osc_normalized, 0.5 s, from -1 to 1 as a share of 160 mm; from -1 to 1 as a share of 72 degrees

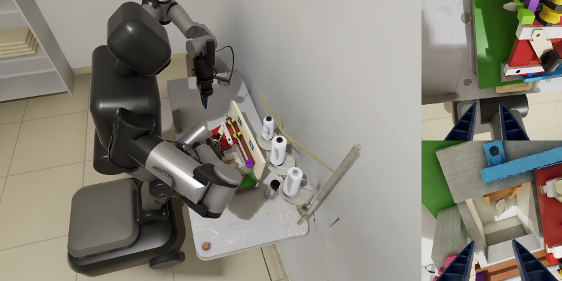R 303 -126 154, 45 13 -88, 10 98 19, 44. L 278 151 228, -2 -24 -97, 6 -97 24, 25. Camera 115 -677 1085, 14 58 -80, 97 -23 0

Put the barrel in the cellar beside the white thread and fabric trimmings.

[-0.170, -0.377, -0.086, 0.174, -0.051, -0.321, 0.11, 0.000, 0.000, 0.000, 0.000, 0.000, 0.000, 0.50]
